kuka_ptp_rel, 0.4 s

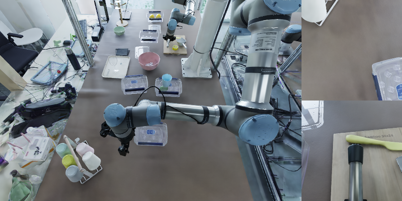R joints 14 -77 119 -119 92 174, 247 -353 56, 3 -51 -86, -99 9 -8, 23. L joints -94 -93 -91 -77 -137 22, 486 843 251, -6 -3 -100, -23 -97 5, 88. Camera 368 1123 1015, 3 -59 -81, -100 -4 0

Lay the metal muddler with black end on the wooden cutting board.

R: PTP_REL {A1 0.01, A2 -0.03, A3 -0.72, A4 0.79, A5 0.19, A6 0.24}
R: GRIP(42.4)
